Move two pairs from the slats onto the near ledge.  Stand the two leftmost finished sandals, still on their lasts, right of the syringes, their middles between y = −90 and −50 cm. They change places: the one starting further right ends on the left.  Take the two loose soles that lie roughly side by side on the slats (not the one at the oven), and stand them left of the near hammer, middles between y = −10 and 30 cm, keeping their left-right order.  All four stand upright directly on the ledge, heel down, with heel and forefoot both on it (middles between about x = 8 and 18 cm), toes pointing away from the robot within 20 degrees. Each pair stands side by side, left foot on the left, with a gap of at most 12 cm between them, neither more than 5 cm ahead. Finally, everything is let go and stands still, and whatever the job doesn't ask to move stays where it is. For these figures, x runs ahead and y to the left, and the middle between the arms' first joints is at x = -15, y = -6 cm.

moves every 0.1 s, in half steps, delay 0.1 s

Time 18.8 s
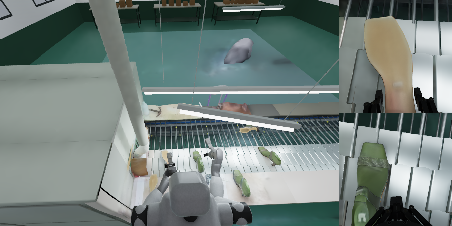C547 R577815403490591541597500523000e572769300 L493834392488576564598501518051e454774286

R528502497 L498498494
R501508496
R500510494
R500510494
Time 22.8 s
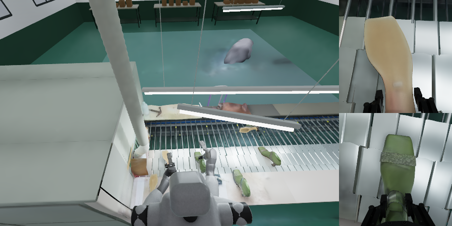C547 R569823399491594532597501525029e565769301 L493833392488576564598501518051e454774286

R494490506503500501471
R496492506
R498492507
R500492506
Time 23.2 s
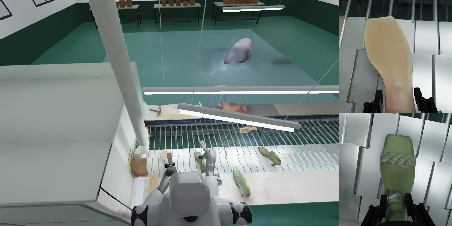C547 R569822399491594532597501525029e564768301 L493833392488576564598501518051e454774286

R499494504
hold
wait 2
R500504500
R500510500
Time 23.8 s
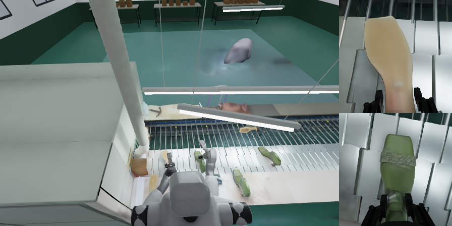C547 R569822400491594533597500525029e564768301 L493833392488576564598501518051e454774286

R499516498
R499516496
R499510496498500501540e514502497
R499506496498500501540e516504497
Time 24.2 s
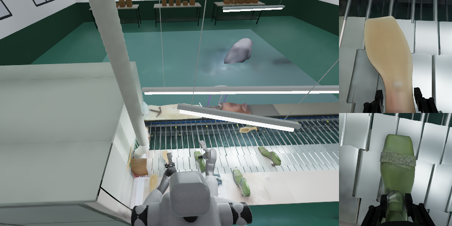C547 R568823401490594534597501525032e563768301 L493833392488576564598501518051e454774286

R504508494499498498537
R502510493497500499517
R504512492
R500508494
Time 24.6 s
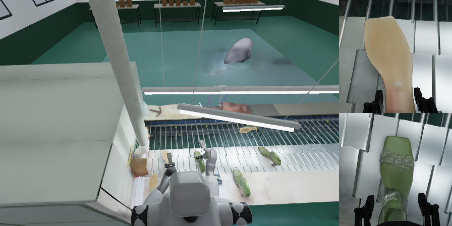C547 R569823401491594534597500525071e565768301 L493833392488576564598501518051e454774286

R499504498
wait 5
R503518497500496500500
R506538494500492500500
R506540494
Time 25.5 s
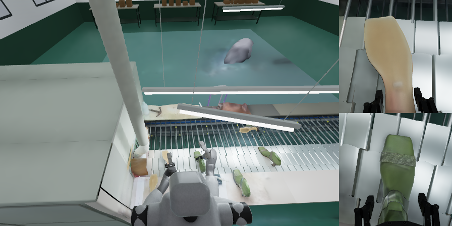C547 R569826401490594533596500528071e565768301 L493833392488576564598501518051e454774286

R501530497
R496514499501500502460e508502497
R496504499501500502460e509502497
R504500499499500498460
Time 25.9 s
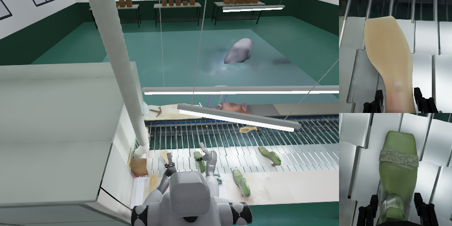C547 R569831400489594533596501529053e565769300 L493833392488576564598501518051e454774286

R504500499499500498460
R504500499499500498460
R504500501500500500460
R504486501
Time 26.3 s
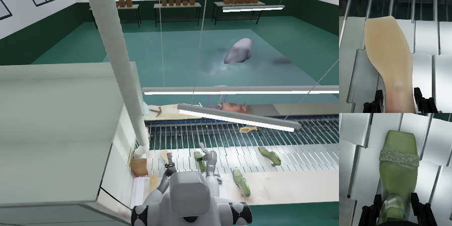C547 R569831400489594533596501529048e566769300 L493833392488576564598501518051e454774286

R507470502
R513456508
R519448513
R515462512
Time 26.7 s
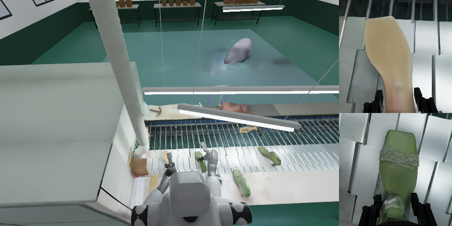C547 R571827399489594531596502528048e569769300 L493833392488576564598501518051e454774286

R504480511
R494490506
R494490506
R494490506
R494490506
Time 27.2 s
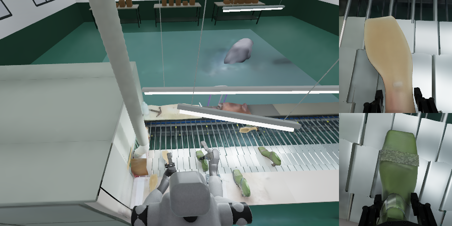C547 R573824399490594532596501528048e572769301 L493833392488576564598501518051e454774286

R496492506
R497496505
R497498503
hold
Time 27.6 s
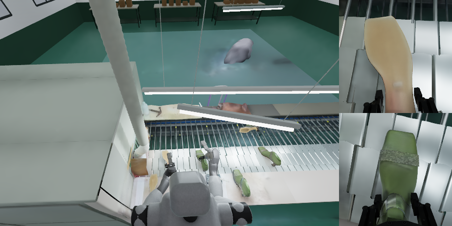C547 R572823400489594532596501529048e572769301 L493833392488576564598501518051e454774286

hold
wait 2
R518492502 L499498492
R535486505500502500490 L501496483500504500490
R571474510501504497490 L500496477
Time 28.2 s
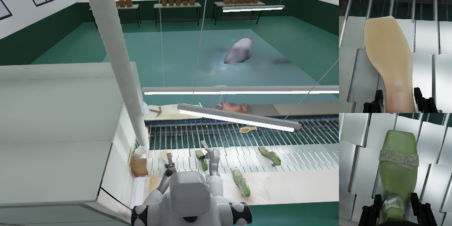C547 R574822401488594533596502529042e574769302 L492833391488576564598501517051e453775285

R587468508499506498464 L502496474500506500490
R611466509499508496483 L504496467498508501490
R611466509497508499500 L501494460498508501490
R500500500500500500500 L500500500500500500490
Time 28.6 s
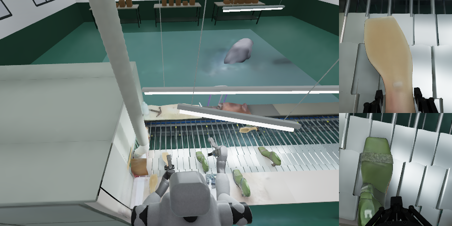C547 R590814404490594534597501526000e583767305 L492832385491576564599501513051e450775281

R500500500500500500500 L500500500500500500490
R497504492497498505500 L501494497
R535500497 L502498493
R503508495
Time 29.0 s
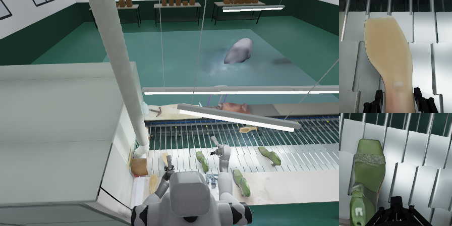C547 R593812405490593535597501526000e587766306 L492832384491576564599501513051e449775280

R502508493
R502510493
R503508495
R501504497
hold
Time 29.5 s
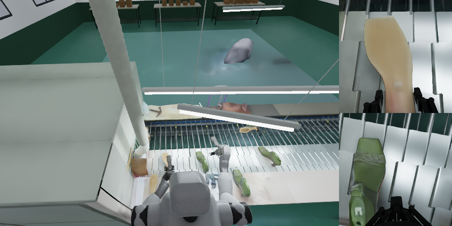C547 R593813404490593534597501526000e587766305 L492832384491576564599501513051e449775280

hold
R494504496500500500514 L501498483500504500490
R485506492500500500509 L499496465500506500490
R471508489500500500522 L497494436498512501490
R464510487502500499516 L496492415498516501490
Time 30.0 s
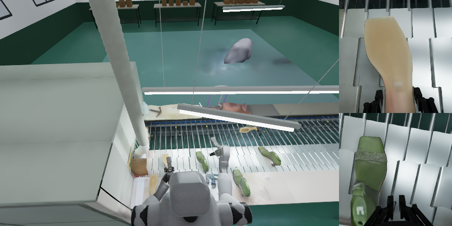C547 R591814403490594534597501525011e585767304 L492831379493576564600501510051e445774276

R454512482503498501533 L497494398497520499490
R452514478503500501524 L496496389497522499490
R455514479503500501530 L493498386496522501490
R456512483503500501518 L495500386496522499490e439456428
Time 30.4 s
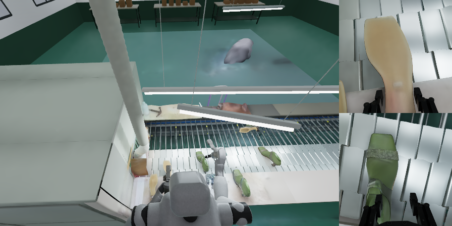C547 R583817399490593535597501526049e579769300 L491829359502577563600501495051e433769263

R470508487503500501519 L495502392496520499490e445452436
R473506490501498502511 L492508397496518499490
R488502496500498500506 L496520425496514499490
R494500500 L497532448496508501490
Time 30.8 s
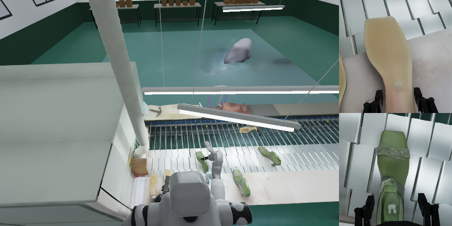C547 R577819397489593536597501526071e574771296 L490830338511579560598500482051e422760252

L499532477
L499532490
L498518501
L499506503
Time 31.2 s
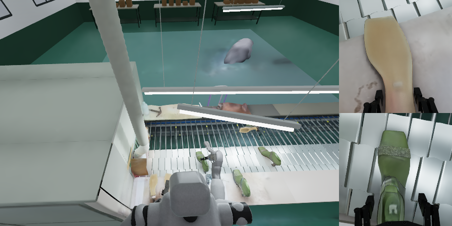C547 R577819397489593536597501526071e574771296 L490836333512580559598501479051e420758250

hold
hold
hold
L501500502502500499516
L501500502502500499516
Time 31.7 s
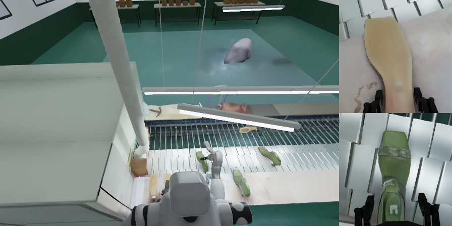C547 R577819397489593536596501526071e574771296 L490836333512579559598501479051e420758250

L500502500500500500513
hold
hold
hold
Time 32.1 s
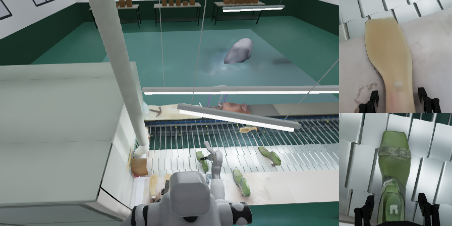C547 R577819397489593536596501526071e574771296 L490836333512579560598501479065e420758250

hold
R497522505493502498500 L499480504
R492546509484504495500 L499462511
R491546510484504497500 L499444515506500500500
R491530510492502501500 L497446510511500501500
R497522505494502500500 L497454503511500501500
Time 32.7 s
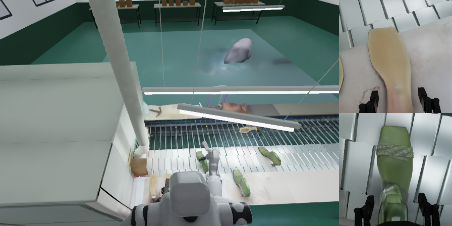C547 R576826398493596528597500525071e570769301 L490829335512578561598501479065e419757250

R497518503 L499464503508500499500
R497512503 L500476500
R498510501 L500480500506500500500
R498510501e510498505 L498480501508500499500
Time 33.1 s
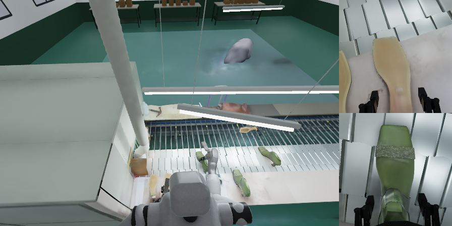C547 R575829399493596526597500524071e569768303 L490822336512574566598502479065e417755250

R501510502e512498504 L501482496
R506508500 L499484496504500501500
R504508499 L499484498
R503506501 L499486498504500501500
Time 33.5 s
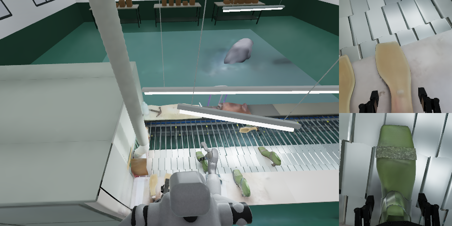C547 R575831399493596526597500524071e569768304 L490819336512572569598503479065e416754249

R500508500 L500492500
R498508501
R500506500
hold
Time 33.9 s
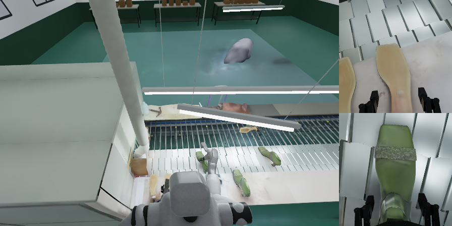C547 R575832399493596526597500524071e569768304 L490817336512571570598504479065e416754249

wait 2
R499504498
R501506496
R501506496
R501506496
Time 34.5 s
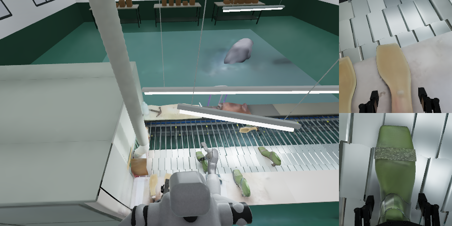C547 R575832399493596527597500524071e569768304 L490817336512571570598504479065e416754249

R501506496
R501506496
R501506496
R500506494
R500506494
R501506496
R501504496
R501506496
R501506496
R501504496
R501506496
R501502496497500499494
R501500496496500499494
R499500496498500501488
R502500499500500500488
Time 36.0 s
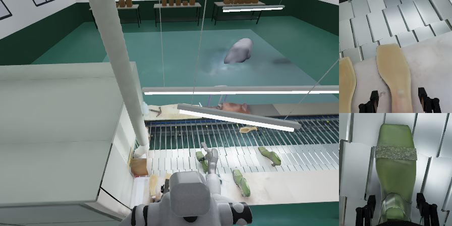C547 R575832399493596526597501524065e569768304 L490817336512571570598504479065e416754249

R502500499500500500488
R502500499500500500488
R502500499500500500488
R500500500500500500488
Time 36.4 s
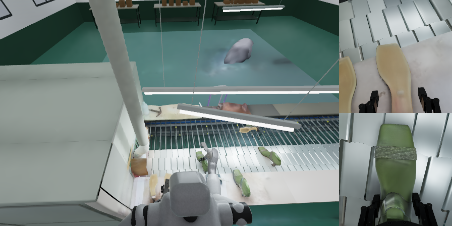C547 R575832399493596526597501524052e569768304 L490817336512571570598504479065e416754249

R500500500500500500494
R500500500500500500494
R500496500500500500494
R500492500500500500504
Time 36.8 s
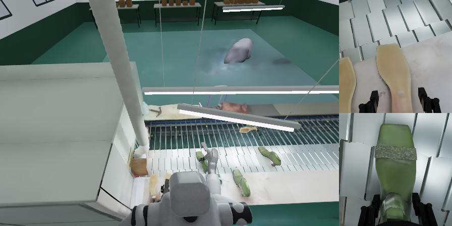C547 R575832399493596526597501524052e569768304 L490817336512571570598504479065e416754249

R500488500
R501486504
R502486506
R503488508
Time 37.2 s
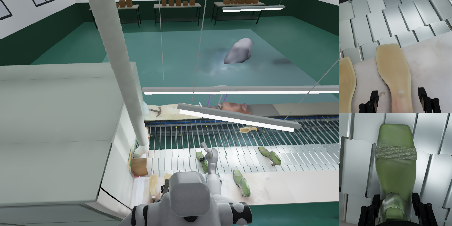C547 R575832398492597524597502524052e570768304 L490817336512571570598504479065e416754249

R501490508
R501490508
R501490508
R501490508
R500492506
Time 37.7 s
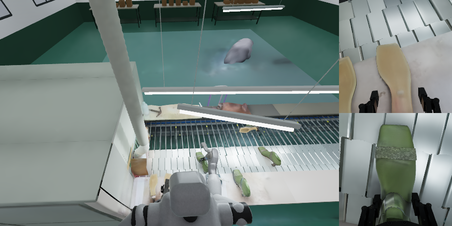C547 R575831398492597525597501524049e570768303 L490817336512571570598504479065e416754249

R501500502499500498504
hold
R500500500500500500504
hold
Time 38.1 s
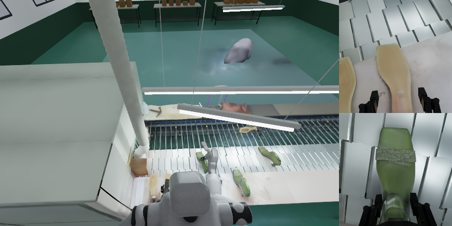C547 R575830399493596526597500524046e570768304 L490817336512571570598504479065e416754249

hold
hold
R500500500500500500514
R500500500500500500514
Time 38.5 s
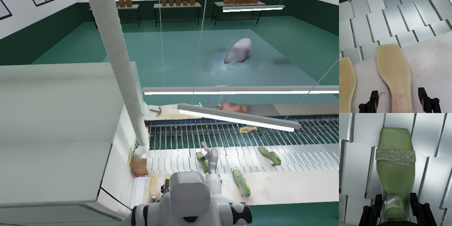C547 R575830399493596526597500524047e570768304 L490817336512570570598504479065e416754249

R500500500500500500510
hold
hold
hold
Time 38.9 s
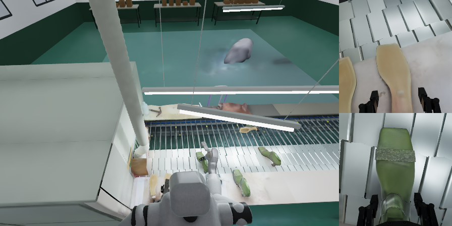C547 R575830399493596526597500524058e570768304 L490817336512570570598504479065e416754249

hold
R499508498
R499514498
R499512496
R499508496
R499508498
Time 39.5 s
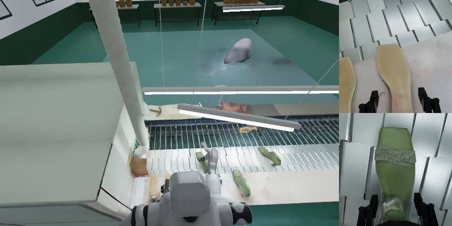C547 R576831399493596526597500524058e569768304 L490817336512570570598504479065e416754249

R499508498498500501460
R499504498498500501460
R500502500500500500460
R499502498500500500460
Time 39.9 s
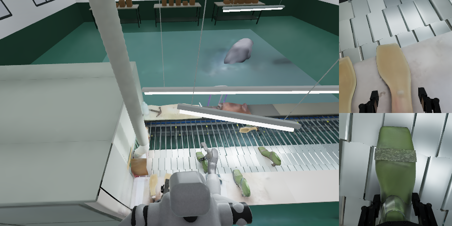C547 R576832399493596526597500524051e569768304 L490817336512570570598504479065e416754249

R499502498500500500460
R499498498
R499496498
R500494500
R501492502
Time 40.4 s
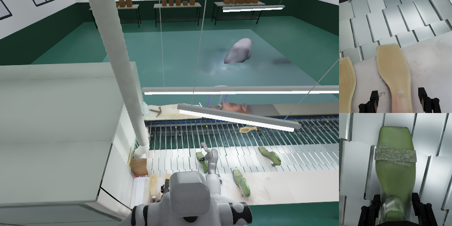C547 R575832398493596526597500524051e569768304 L490817336512570570598504479065e416754249

R501488504
R501486504
R504486505
R504490507502500499460
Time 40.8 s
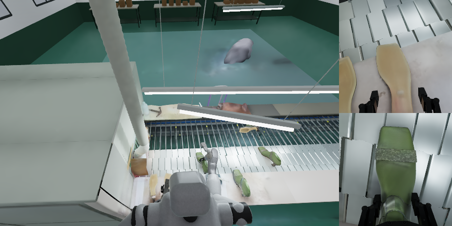C547 R575831398493597525597501524050e569768304 L490817336512570570598504479065e416754249

R504492507502500499460
R503490508502500499460
R503490508
R503492508
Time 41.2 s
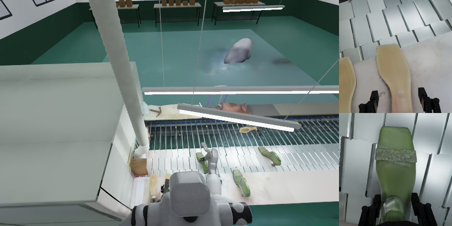C547 R575831398493597525597501524050e570768304 L490817336512570570598504479065e416754249

R502496506
R501498504
hold
hold
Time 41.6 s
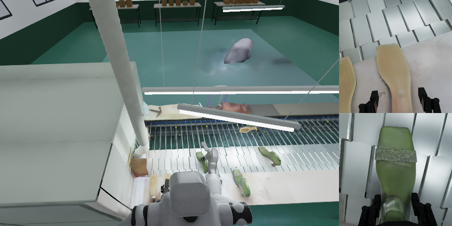C547 R575830399493597525597501524050e570768304 L490817336512570570598504479065e416754249

hold
R504500501
R506500500
R513500502500502500490
R518500502500504500490
R527500504
R531500504500506500490
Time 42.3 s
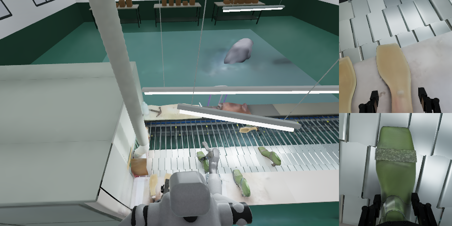C547 R578830399493596525597501523050e571768305 L490817336512570570598504479065e416754249

R535500505500508500490
R538500506500506500490
R547500507500506500490
R553498507500508500490
